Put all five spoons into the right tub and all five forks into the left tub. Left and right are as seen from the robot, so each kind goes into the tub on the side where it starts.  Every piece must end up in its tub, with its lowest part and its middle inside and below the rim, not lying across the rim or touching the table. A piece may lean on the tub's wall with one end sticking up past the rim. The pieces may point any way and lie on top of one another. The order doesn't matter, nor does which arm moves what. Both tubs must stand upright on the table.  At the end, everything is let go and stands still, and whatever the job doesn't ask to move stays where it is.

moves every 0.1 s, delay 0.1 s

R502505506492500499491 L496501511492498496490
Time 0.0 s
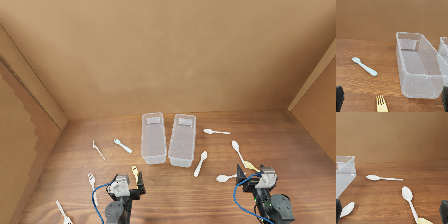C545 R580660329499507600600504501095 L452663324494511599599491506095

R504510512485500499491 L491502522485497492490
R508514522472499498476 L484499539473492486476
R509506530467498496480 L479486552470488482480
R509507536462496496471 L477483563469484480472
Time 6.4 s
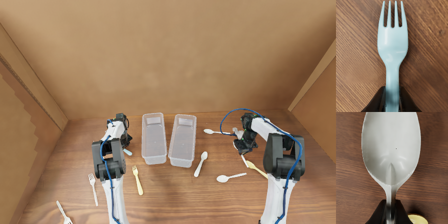C545 R590697366499600493599502516007 L424702380477597508559507581012

R433420519514509499493 L543404513516523501490
R431429516513511500493 L550411508514525500490
R425445513516514502493 L557429503509529499490
R421457513519516503493 L563441500505533499490
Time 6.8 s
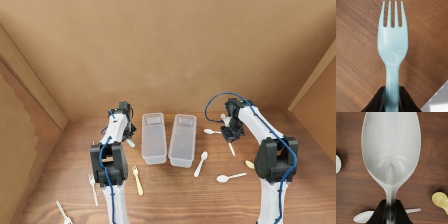C545 R569675371500600503599500513007 L435680383479595522573500568012

R417470509518517505493 L568455498503537498490
R416472511521518506493 L571463497502539497490
R417475511521518508493 L567476495502540496490
R418478510519518508493 L562485496503541495490
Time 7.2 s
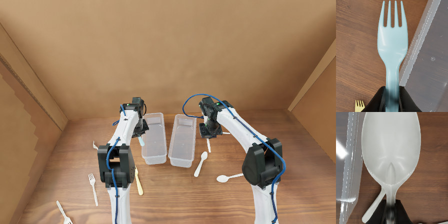C545 R540672374498598519600501503007 L455674382488597523592502539012

R428491509515517507493 L548506495501530496490
R437510510512516505493 L538525492496519498490
R463544505502512500493 L525540492494510499490
R483564502496509496493 L516552496493506499490
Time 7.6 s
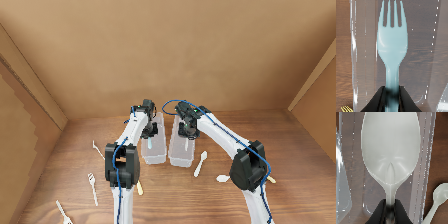C545 R516672377495594534599508493007 L468679381496597523599501514012

R496565499493506495493 L510555494491504499490
R501562496492504494493 L508548493491503499490
R500546496494503496493 L508530496495503498490
R500533497496502497493 L508521498497503498490
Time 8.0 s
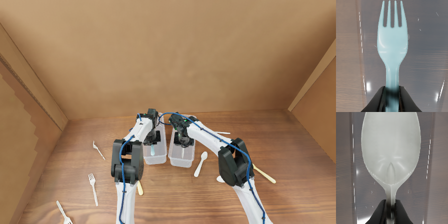C545 R514693377501596527599502487007 L469697380495599514599503513012

R499517497 L508511498499503498490
R499507498 L508506498499503498490
R499502498 L508502497499503498490
R499502498 L508501498500503498490
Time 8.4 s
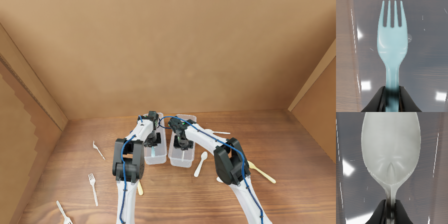C545 R514699377503597524599500487007 L469700380495599513599503512012

R499501498 L508500498500503498490
R499501498 L508500498500503498490
R499501498 L507499498500503498490
R499500498 L506499499
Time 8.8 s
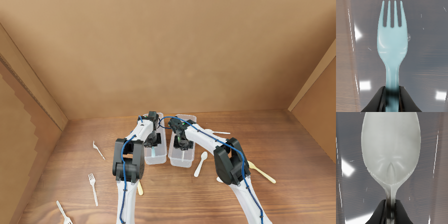C545 R514700377503597524599500486007 L470701380496599513599502511012

R498499498 L505498500
R498498499 L502498500
R497497500 L501498501
R498497500 L500497501
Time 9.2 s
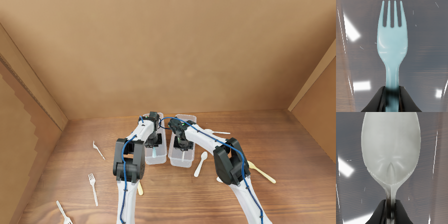C545 R514700376504597524599499485007 L471701380498599512600501510012

R499497500 L500497501
R499497501 L500497501
R499497501 L500497501
R499497501 L500497501
R499498501 L500497501
R499497501 L500497501
R499498501 L499497501
R499498501 L500497501
R500497501 L500497501
R500497501 L499497501
R500498501 L500497501
R500498501 L500498501
R500498501 L500498501
R500497501501500500514 L500497501500500500514
R500497501501500500514 L500497501500500500514
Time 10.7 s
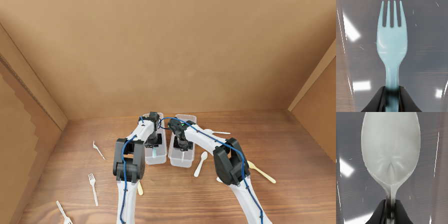C545 R514700376504597524599499486008 L471701380498599512600501509013

R500486501502500501511 L500484501502500500511
R499474501504500502500 L500471502503500500500
R500450501507500504500 L500445503506500499500
R500429500510500506500 L501425506509500498500
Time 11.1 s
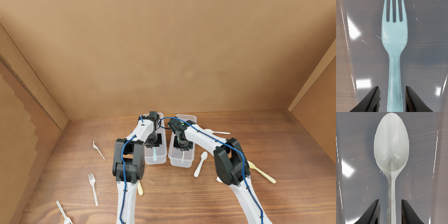C545 R514698376503597525599500486020 L471698378498599511600501509025

R510423493510501508500 L495420495510498498500
R519428487509502509500 L489426481509496498500
R537454473498508514508 L478453457501490498506
R548478464488513519508 L470480440492485497506
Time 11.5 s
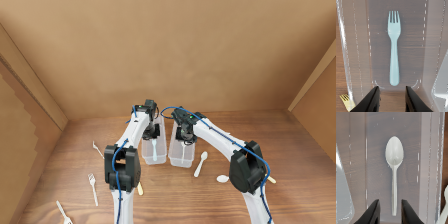C545 R516673374495593536598511486022 L470672375499598521600499510026

R557498460480517522510 L463502429486481497506
R555505457477518524506 L462510428485479498500
R539516459480514522506 L466517430486480498506
R526524464483510519500 L469522434487480498500
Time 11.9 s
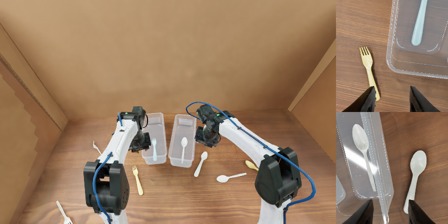C545 R537670363484596523591523465034 L460669351498600510597499526034

R507540475489505514500 L476542450490485498500
R495552484493502510500 L484559466494491499500
R491548488494501506500 L492556480495495499500
R493539489494501504500 L496545484494497499500
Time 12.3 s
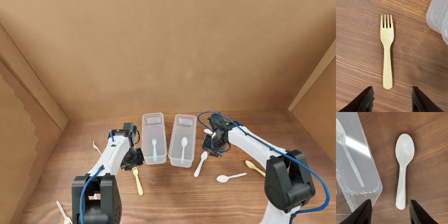C545 R541682358474595518585531458036 L453681337498600503592501538037

R496527492494501502500 L497526492496497499500
R497522490493501502500 L497518492495497499500
R497518491493500501500 L497513493495497499500
R497516491493500502500 L497513494496497499500
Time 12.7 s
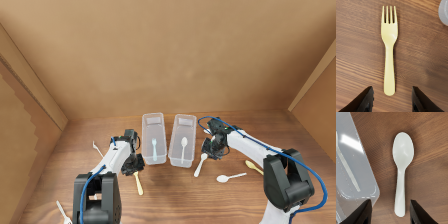C545 R540686358473595519584532457036 L453687335498600503592501538037

R497516492494500502500 L497513494496497499500
R497515492494500502500 L497513494496497499500
R498513493495500501500 L498510495496498499500
R498508495497500501500 L499507497497499500500
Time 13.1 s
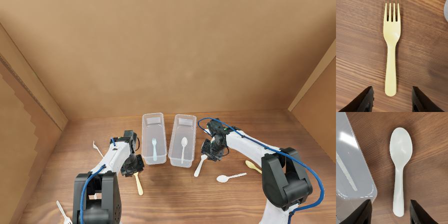C545 R540689356473595515584532456036 L452688334499600501592501540037

R499503498 L500504499
L500502499
hold
hold
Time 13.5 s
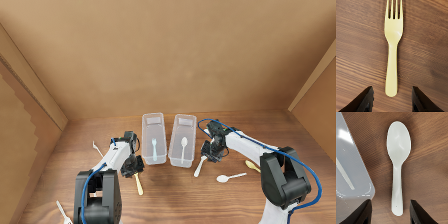C545 R540690355472595514584531455036 L452690334499600499591501540037

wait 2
R498509498493496503500 L500514496500502500500
R497517496486492506500 L500527492500504500500
R495522500489492506500 L500533490498504500500
R494517507497494505500 L500532493498504500500
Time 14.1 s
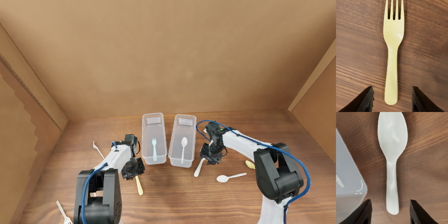C545 R539696352470595501585527455036 L452695333499600500592501540037

R496510509502497504500 L500525497499503500500
R497508509503498502500 L500519498
R499509506 L499513500
R501511502 L499510500
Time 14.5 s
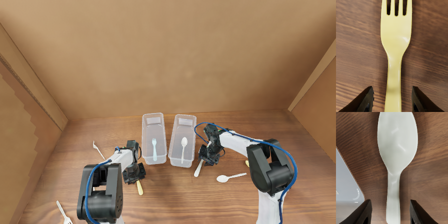C545 R537701354467594499585530457037 L452704332499600499592501539037

R502510501 L500508500
R502508501 L499507499
R502507501 L499505500
R502507501 L499504499
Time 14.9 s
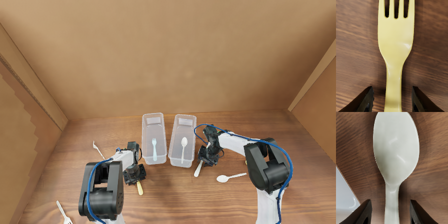C545 R536704355467594500585530457037 L452707332499600499592501539037

R502507500 L499503500
R502507499 L500503500
R502505499 L500503500
R502505499 L499503499
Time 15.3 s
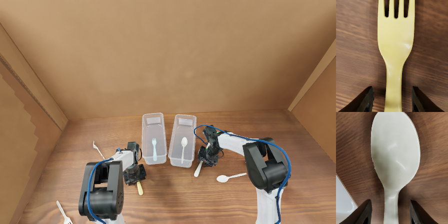C545 R536705355467594500585530457037 L452707332499600499592501539037

R502505499 L500503499
R502505499 L499503499
R503505499 L499503499
R503505499 L500503499
R503505498 L500503499
R503505498 L499503499
R503507499499500500463 L499503499500502500463
R503509498499500500463 L500503499499502500463
R503506498499500500487 L500503497498502500487
R503506498499500499489 L499503497498502500487
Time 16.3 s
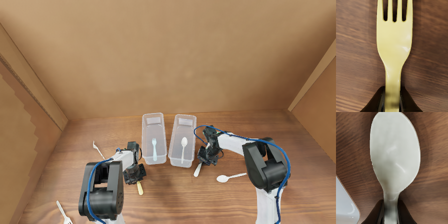C545 R536706355466594500585531457012 L452707333499600501592501539013

R504506498499500499489 L499503497498502500487
R504506498499500499489 L499503497
R504506498 L499503497
R504506497 L499503497
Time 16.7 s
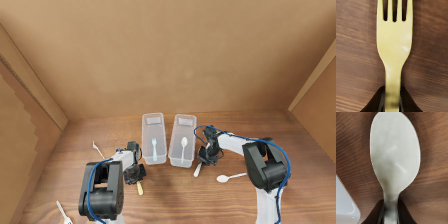C545 R536706355466594500585531457012 L452707333499600501592500538013

R504506497 L499503497
R504506497 L499503497
R508492497 L500487499499500500490
R513477497500500499490 L500471501
R513451499 L502443508502501500490
R511426503503500501490 L503418524508501500490
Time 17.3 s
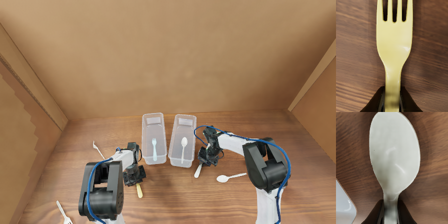C545 R537705352467594495586528456012 L452705328500600492593503538013

R506403518510500503490 L506402537514502500490
R502394523513499503490 L508401539514503500490
R496402523513499502490 L515412546514505500490
R492413523513499501490 L522421555515507500490
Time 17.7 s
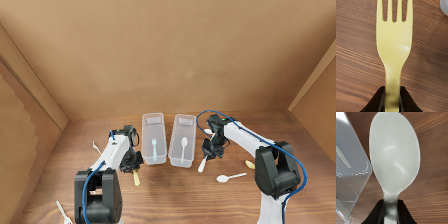C545 R539682352468595493586526455012 L453678336499600496593502537013

R479435534523495494490 L529447568518511500490
R467455543532491486490 L533470574520513500490
R458480547535489478490 L535486575521515501490
R460495551535490474490 L536491578522517502490
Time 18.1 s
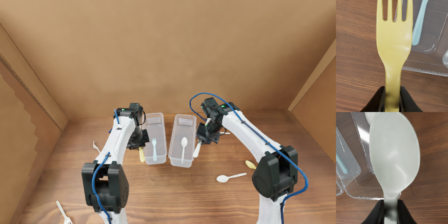C545 R529663363471595514590532470012 L461664358500599514596496527013

R475515546526494473490 L531512564514514503490
R486527540518496474490 L524531552507511504490
R498543529506499479490 L514553530498507505490
R504552520499500484490 L507563516494505504490
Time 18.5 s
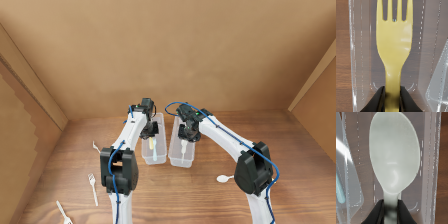C545 R515673374490594532598516486012 L470674379501597524599495514013

R506547513496500488490 L504556506493503504490
R504537510497500492490 L503552500492502504490
R502521511500499495490 L502539500494502503490
R501511511501499497490 L503528500496502502490
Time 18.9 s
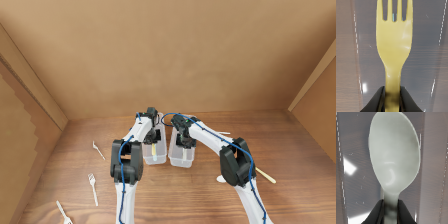C545 R517694375502597523599501485012 L470695381499599514599499512013

R501500511503499498514 L503512501499502502514
R501493511504500499514 L503502502501502502514
R501488511505500499511 L503497502502502501511
R501487511505500499500 L503497502
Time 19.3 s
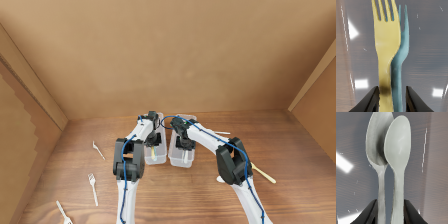C545 R517699374504598521599499486024 L470701381499599511599500512026

R501473512507500500500 L503483501503502501500
R500458512509500501500 L504468502505502501500
R508435506512500503500 L502441502508501500500
R515413502514500505500 L502414504512501499500
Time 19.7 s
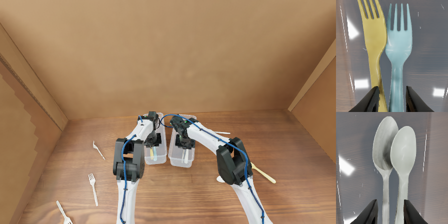C545 R516696376503597523599500486025 L470701379499600509599500511026

R534413493509492502500 L488401501515499498500
R550428486503483498500 L474401495516497498500
R571461478494477493508 L455429476507493498500
R580484472489472491508 L440456464500489498500
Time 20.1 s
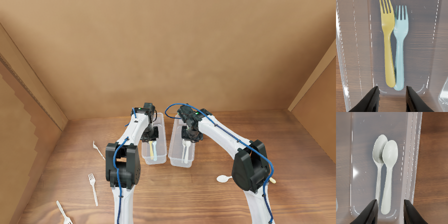C545 R526674374500596529600502494027 L466679376499599516599499513026

R580491467487469492507 L434480454494488498505
R577488466488467495500 L437489451493489498505
R575489467490467497500 L440492451494490498500
R574494467491467499500 L441493452496491498500
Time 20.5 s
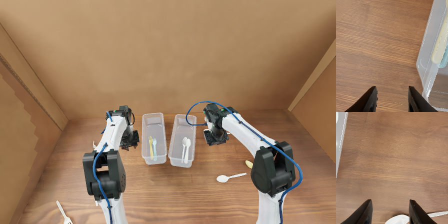C545 R554675365504599513598494518035 L443675360498600506596500529030

R573505465492469500500 L442501453498493499500
R571512465494471501500 L443508453500495499500
R570516466496472501500 L444514456501496499500
R569517469498473502500 L444516457502497500500
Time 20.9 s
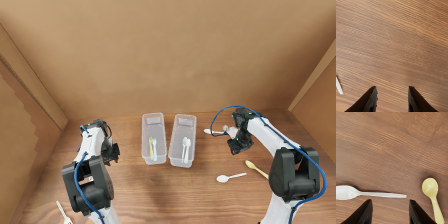C545 R581681355503600501591496541035 L422681342499600498591501541030

R567517470498473502500 L447517460502498500500
R564517471498474502500 L449516461502498500500
R549511477499477502500 L460509471502500501500
R535508482499481502500 L471505479502501501500
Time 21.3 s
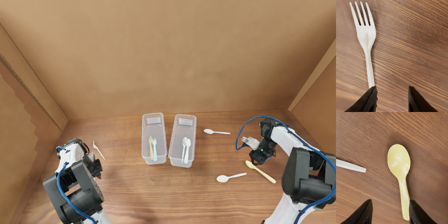C545 R605689346502600497582500558035 L404690327501600497587501549030

R516505489499486503500 L485501490502502501500
R505503493499491503500 L494498497501503501500
R499503495499494503500 L498497500
R498502496500497503500 L498496500
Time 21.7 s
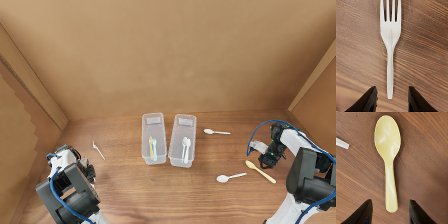C545 R612690344502600497574500568035 L399692323501600498588500548030

R498502496 L498496500
R499502496 L498496501
R499500497 L498496501
R499500498 L498497501
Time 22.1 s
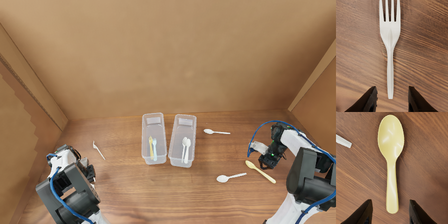C545 R611690343501600497572502569035 L399692323501600498588500547030

L498497501
L498497501
L498497501
L499497501
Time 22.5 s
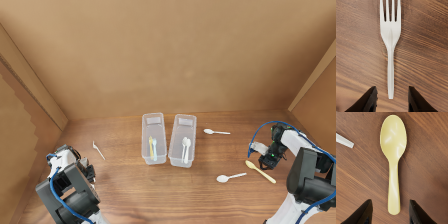C545 R611691343499600497572503569035 L399692323501600498588500547030

L499497501
L499497501
R501498500 L499497501
R501498500 L499497501
L499497501
L499497501
L499498501
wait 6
R504509497501499499500 L499511499
R507520493501497499500 L499522498
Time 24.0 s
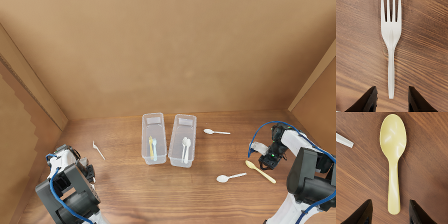C545 R611691343499600497572502569035 L398691323500600499588501547030

R505527492 L502533495
R502528493 L508541490497501496500
R499525497 L509540490496501495500
R499525496497499501500 L510538489494500494500
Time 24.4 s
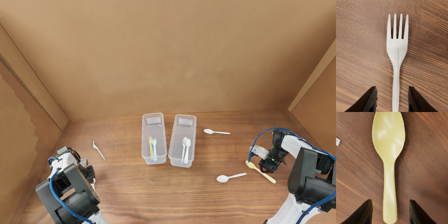C545 R613697342501600501571499570035 L395696325495600504588503547030

R499525496496500501500 L511533490494500494500
R498524495495500501500 L510529491495500495500
R498521495496500501500 L510527490495500495500
R499520496496500501500 L511526490495500495500
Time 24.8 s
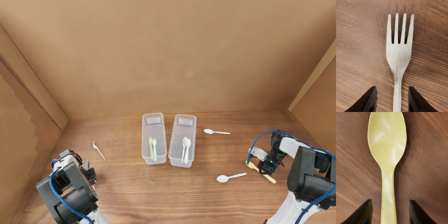C545 R613701342501600501571499571035 L395701325495600504588502547030

R499519496496500501500 L511525489495500494500
R498519495496500501500 L511524489495500494500
R498518495496500501500 L511522489495500495500
R498517495496500501500 L512521490495500495500
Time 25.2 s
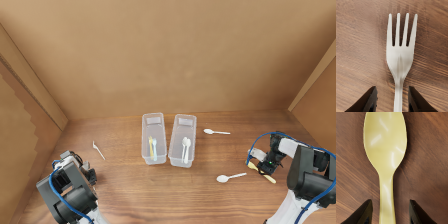C545 R614704343501600501571499571035 L395703325495600504588502547030

R498516495496500501500 L512519490495501495500
R498514495496500501500 L511519491495500495500
R498513495496500501500 L511519491495501495500
R498512495496500501500 L511519491495500495500
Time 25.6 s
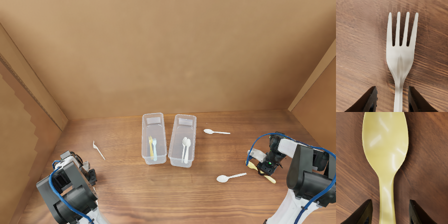C545 R613705342501600500571499571035 L395704325496600503588502547030

R498512495496500501500 L510515492496500495500
R499510496 L506508496498500497500
R500505498 L504504498
R500503499 L504504499
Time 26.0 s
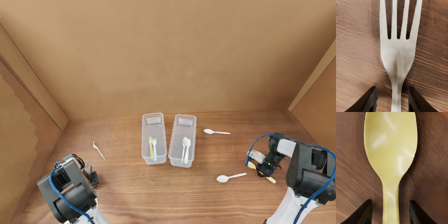C545 R613707342500600498571502571035 L397707323498600500588501547030

R500503499 L504504498
R500503499499500500465 L504504498499500498470
R500503499499500500465 L504503498499500498470
R500503499500500499487 L503504498499500499490
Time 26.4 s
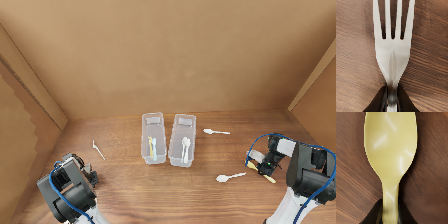C545 R613707341499600498571502571013 L397707324499600501588500547009

R500503499500500499487 L502504497498500499493
R500503499499500499487 L502504497498500499493
R500503499 L501503497498500500493
R500503499 L501503497
R501503499 L501503497
R501503499 L501504497
R501503499 L501504497
R499487501 L502487500499500500493
R498472502500500499490 L502471503501500500493
R486456509502503499490 L515452516501502501493
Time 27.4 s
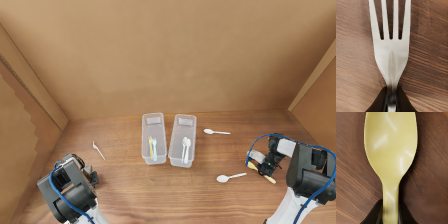C545 R613707340499600496571504570013 L398707323501600499588499547007

R476441523506506497490 L523435533504505504493
R459437534510512496490 L533429552508507507493
R447442537512519496490 L540433556508506507493
R439448534510524497490 L547440554507505505493
